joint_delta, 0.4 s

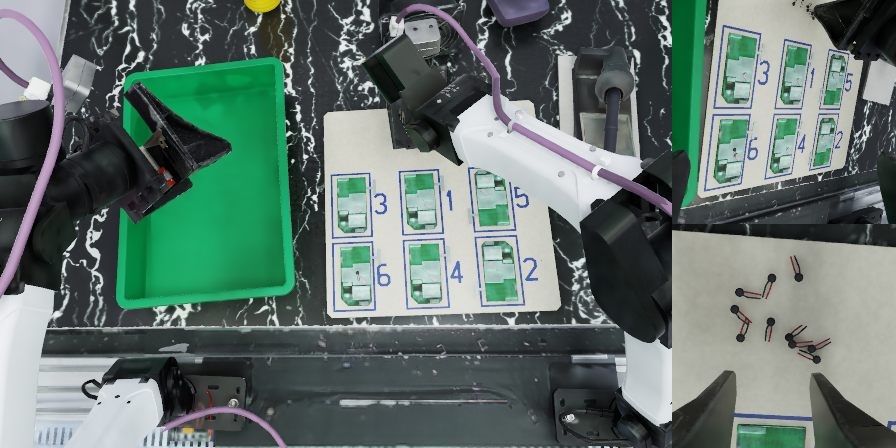R joints 40 119 89 -30 19 26, 396 -26 63, 57 6 -82, 14 -99 3, 34. L joints 4 56 60 -47 28 -36, 258 228 257, 68 -41 -61, 19 -71 68, 87. Camera 3 11 850, 29 9 -95, 4 -100 -8

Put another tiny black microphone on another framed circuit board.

R487525509552467471501 L500500500500500500501
